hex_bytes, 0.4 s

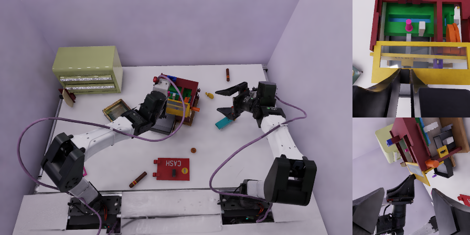R 188 735 518, -60 49 64, 20 86 -47, 75. L -53 784 524, 22 49 84, 97 1 -25, 14. Camera 958, 1 86 51, 100 -1 0

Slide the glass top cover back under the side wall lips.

800800800800800800241832800860800800800FFF
